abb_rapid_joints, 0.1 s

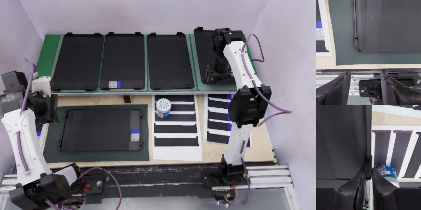R joints 4 115 117 -92 7 96, 378 -266 177, 0 -13 -99, -100 4 -1, 10. L joints 22 64 76 -77 10 22, 196 368 224, 42 0 -91, -3 -100 -1, 41. Camera -180 19 963, 49 -6 -87, -6 -100 3
T_ROB_R: MoveAbsJ [3.6,114.7,117.2,-92.1,7.5,95.9], vmax, fine, tool0;
T_ROB_R: g_MoveTo 9.9;
T_ROB_L: MoveAbsJ [22.0,64.1,75.6,-77.4,9.5,21.9], vmax, fine, tool0;
T_ROB_L: g_MoveTo 41.1;

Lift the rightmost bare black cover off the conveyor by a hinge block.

T_ROB_R: MoveAbsJ [4.2,114.6,118.8,-89.1,8.2,96.9], vmax, fine, tool0;
T_ROB_R: g_MoveTo 0.0;
T_ROB_L: g_MoveTo 39.9;
